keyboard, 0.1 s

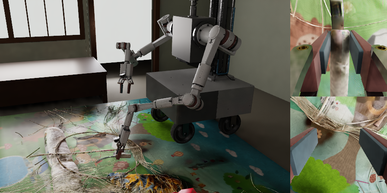R -138 624 1798, -8 92 -38, -84 15 53, 54. L -166 923 1474, -28 96 -7, -24 0 97, 22. Camera 960, 0 34 94, 100 0 0

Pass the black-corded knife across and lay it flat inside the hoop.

L> a1 f1 w2 x22
